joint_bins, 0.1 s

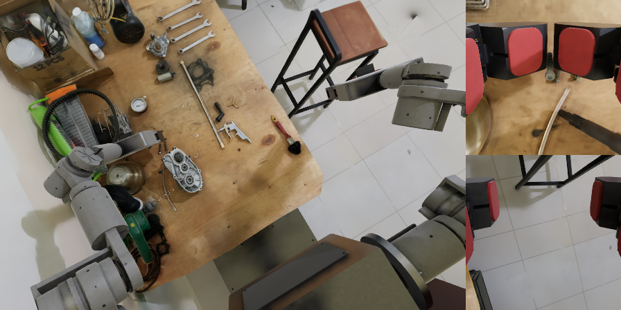R joints 53 65 121 102 110 -63 -118, 439 -497 227, 26 -30 -92, -23 -94 24, 106. L joints -33 108 116 -58 -47 -60 -155, 656 207 45, 26 -17 -95, -18 -98 12, 2. Camera 292 40 1056, 15 -9 -98, -49 -87 1

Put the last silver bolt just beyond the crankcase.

128 128 128 128 128 128 128 255 128 128 128 128 128 128 128 0
